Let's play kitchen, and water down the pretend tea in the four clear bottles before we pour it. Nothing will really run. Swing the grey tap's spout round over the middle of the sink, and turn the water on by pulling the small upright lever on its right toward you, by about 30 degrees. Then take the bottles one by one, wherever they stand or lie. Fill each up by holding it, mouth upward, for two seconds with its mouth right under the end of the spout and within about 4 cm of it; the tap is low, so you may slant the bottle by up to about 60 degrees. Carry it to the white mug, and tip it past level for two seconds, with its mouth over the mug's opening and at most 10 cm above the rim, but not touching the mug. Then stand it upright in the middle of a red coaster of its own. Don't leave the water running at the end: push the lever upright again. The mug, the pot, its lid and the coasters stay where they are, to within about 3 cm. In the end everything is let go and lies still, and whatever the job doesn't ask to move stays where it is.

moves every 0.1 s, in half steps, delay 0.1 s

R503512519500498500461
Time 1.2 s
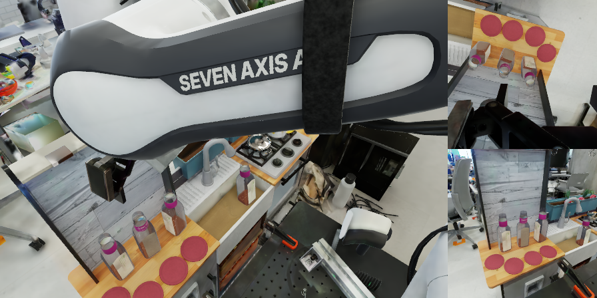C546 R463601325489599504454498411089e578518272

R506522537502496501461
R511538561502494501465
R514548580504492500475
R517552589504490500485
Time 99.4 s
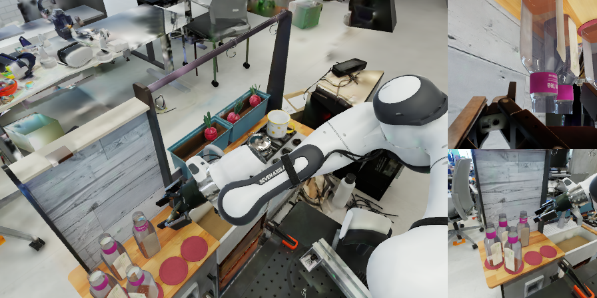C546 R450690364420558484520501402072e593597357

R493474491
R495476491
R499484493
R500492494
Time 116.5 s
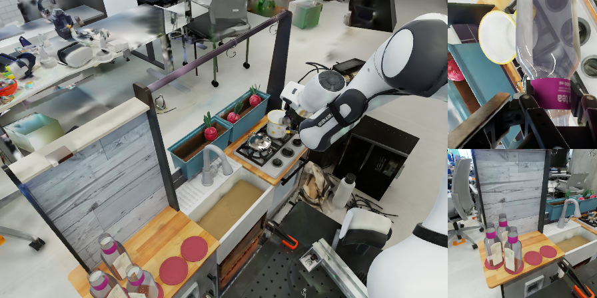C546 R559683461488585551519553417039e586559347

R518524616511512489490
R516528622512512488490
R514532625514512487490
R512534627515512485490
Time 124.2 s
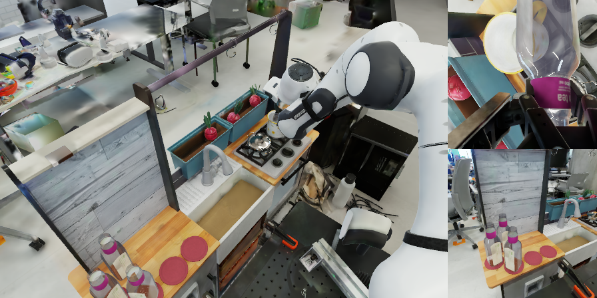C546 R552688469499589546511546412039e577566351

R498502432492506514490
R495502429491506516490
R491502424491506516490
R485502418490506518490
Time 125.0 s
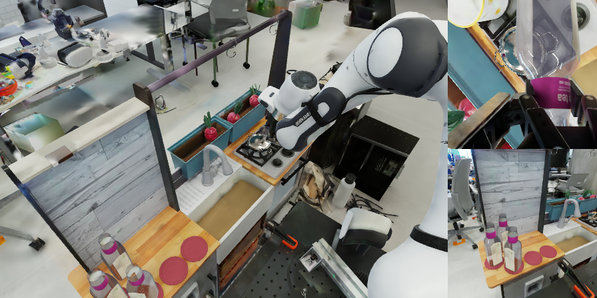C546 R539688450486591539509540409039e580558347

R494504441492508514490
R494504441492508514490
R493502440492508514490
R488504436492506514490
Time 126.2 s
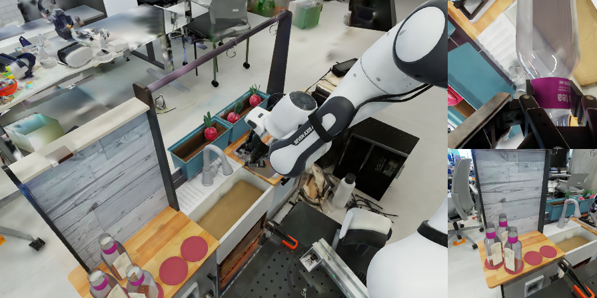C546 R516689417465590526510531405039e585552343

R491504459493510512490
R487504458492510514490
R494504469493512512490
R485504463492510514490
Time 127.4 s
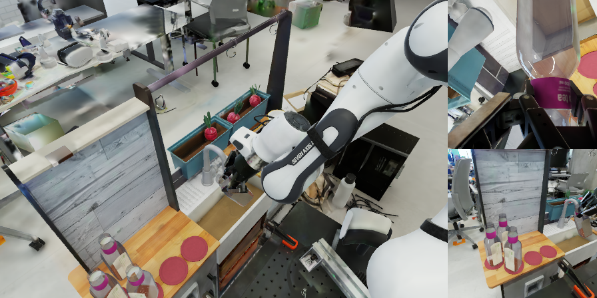C546 R497688390450585514514524404039e587552343

R469512470487512516490
R469510472486512518490
R464508472486512518490
R457508462484512522490
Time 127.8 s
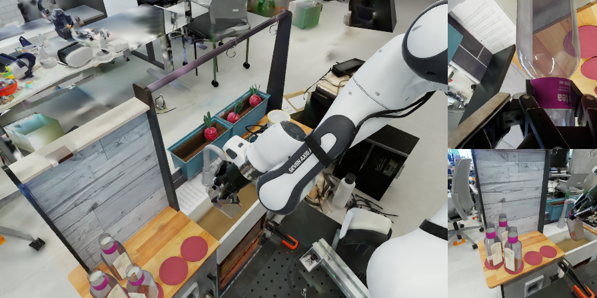C546 R489688381444582508516520403039e587555344

R468510473486512518490
R465510470486512518490
R463510469484510517490
R455508462483510519490
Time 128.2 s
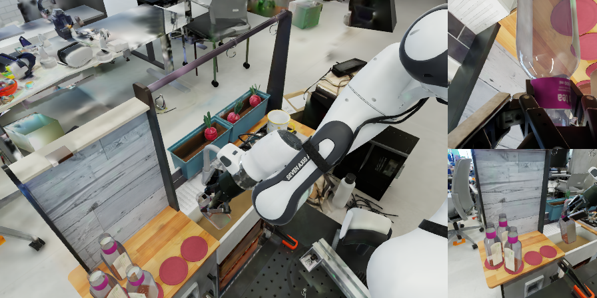C546 R481687370437578502517516403039e588559347

R465510474486510518490
R461510473486510518490
R457512469483508519490
R450512459483508521490
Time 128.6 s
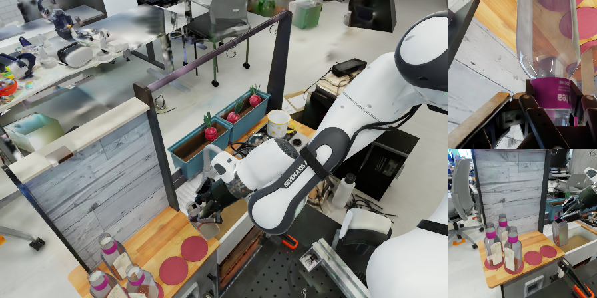C546 R474686361432573497519513403039e588563349

R460514472484508517490
R457516469484508517490
R454518465482508516490
R446520458481506518490
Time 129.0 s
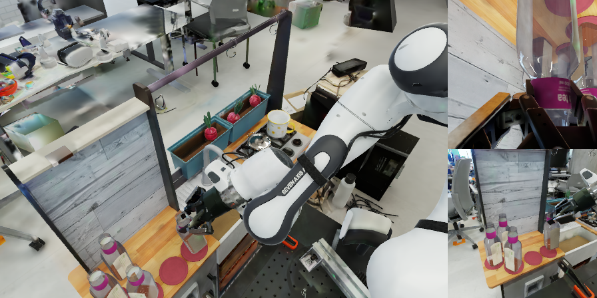C546 R468685353427568491520509402039e589569352

R454522470485506515490
R458532476486508513490
R463540484488508512490
R466544492489508511490e491586522
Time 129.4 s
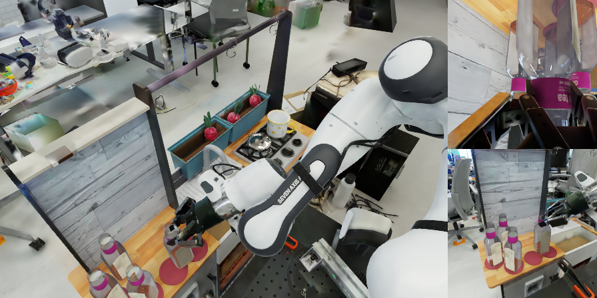C546 R461684344422562486522505403039e588576354

R471548497490508509490
R477548503491510507490
R483552515491512505490
R489554521493512501490
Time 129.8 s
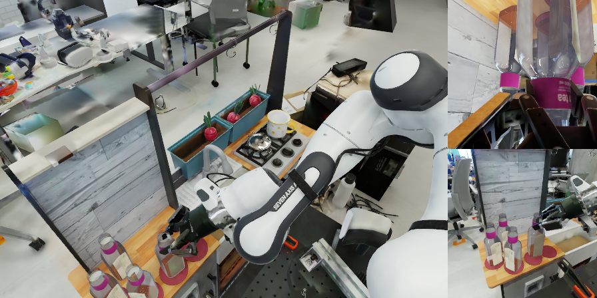C546 R457685339420557482524504403039e587583356

R495558526494512500490
R499562528494512498490
R502564527495512496490
R504562526495512496490
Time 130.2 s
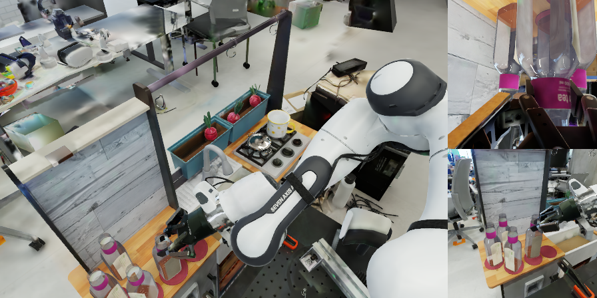C546 R455687339419555482524504403039e587588357

R503556525495512496490
R505550524495512496490
R505546524495512496490
R505544524495512496490
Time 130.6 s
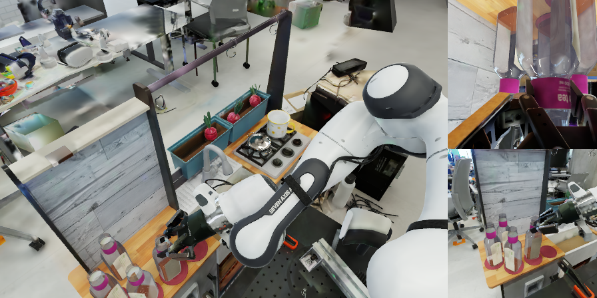C546 R455689339419555482524503403039e587590357

R507544525495510496490
R507544525495510496490
R504540521495510496490
R501528513496508498490
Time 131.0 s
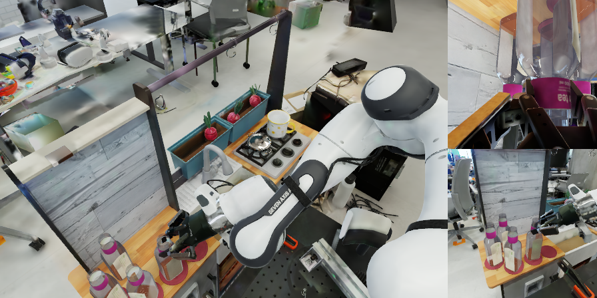C546 R456693341419556484521502402039e587591357

R498514506
R496502500
hold
hold
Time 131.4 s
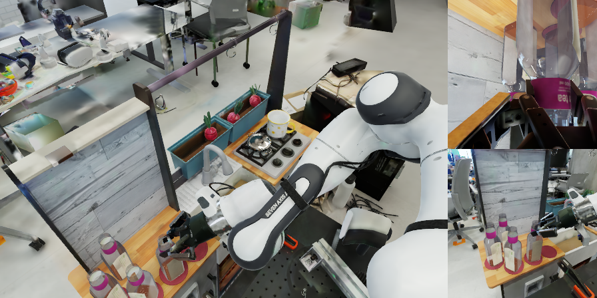C546 R455695342418556485519501402039e586594358

hold
R503498499501500498522
R501500498500500500522
R503500499500500500522
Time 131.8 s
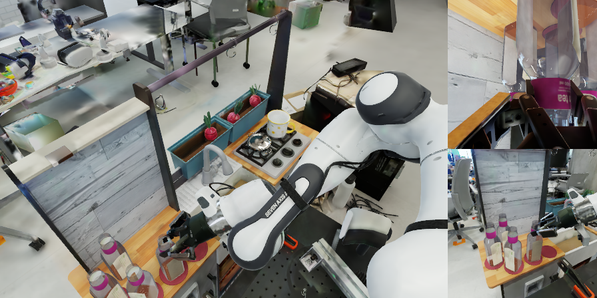C546 R455695342418556485518501402047e586594358

R504498500500500500515
R518488503500500500506
R533478505
R553464509500500500510
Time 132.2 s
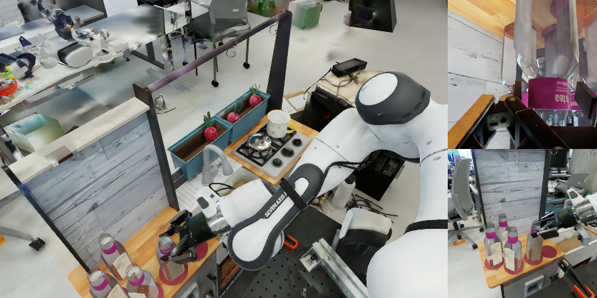C546 R455695342418556485518501402062e586593358

R572452509500500500510
R569420505502498494507
R562396498503496488500
R517402490504494480500
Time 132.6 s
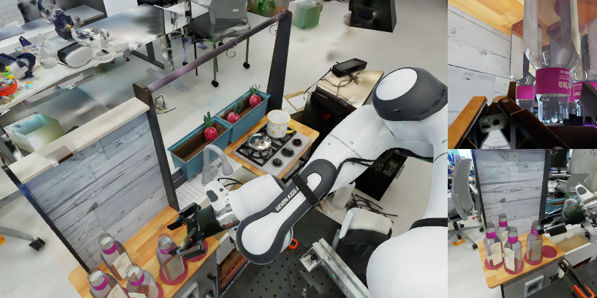C546 R461687346417555488515502401072e591587356

R481420483503494473500
R451444482502494468500e388346466
R457466484503494473500
R447484493505496474500
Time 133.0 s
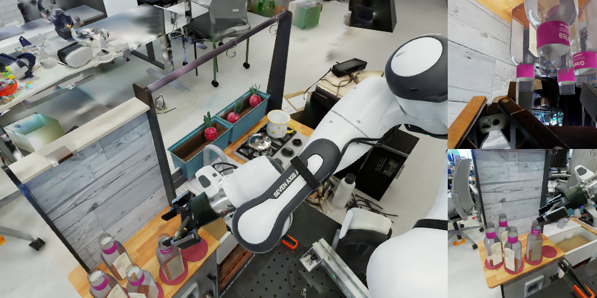C546 R455677344422561487517500401072e585572353

R442502508505500474500
R431512519503502471500
R447512519504502476500
R444518520504504476500
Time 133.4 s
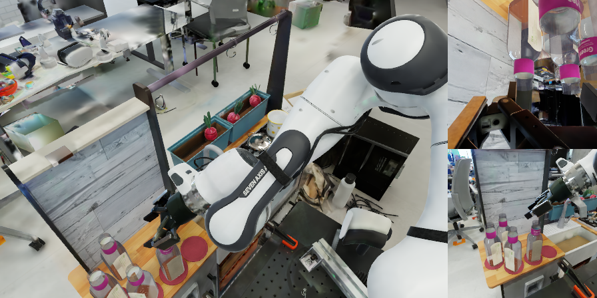C546 R444676343428568487518500402072e569563349

R448524519504504476500
R454530522505506474500
R457526521504504476500
R471520518504504480500
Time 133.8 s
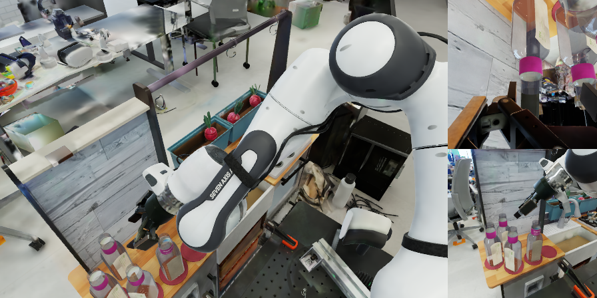C546 R435679344434574489516500401072e556560345

R480518517503504484500
R491520516503504484500
R498522514500504485500
R500522511500502485500
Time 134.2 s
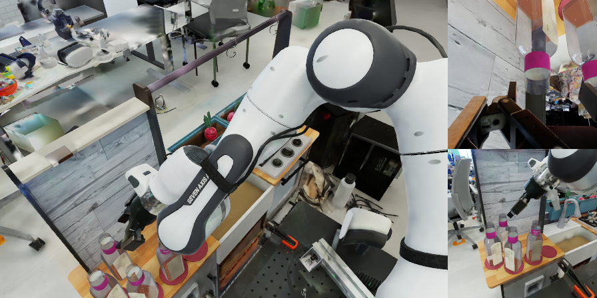C546 R429681344437577491515501401072e547559341

R501520509500502485500
R502520510499502487500
R502518510499504487500
R505518509499504487500
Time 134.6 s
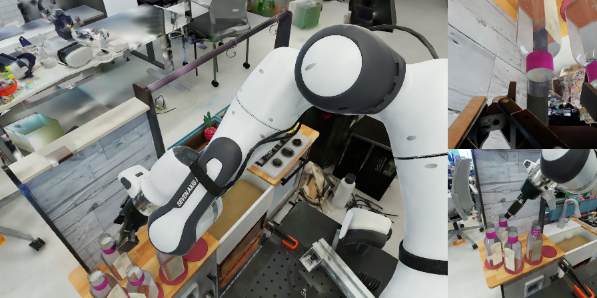C546 R426682344439579492515501401072e543559339

R511516509499502487500
R516514509498502488500
R520512509498502490500
R524512510498502490500
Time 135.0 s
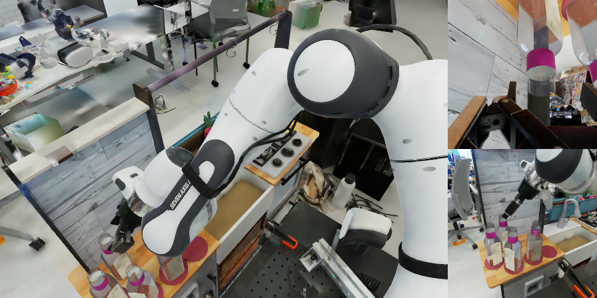C546 R424682344440579492515501401072e541558338

R524514510498502490500
R525514508498502490500
R520510509499502493500
R514504504
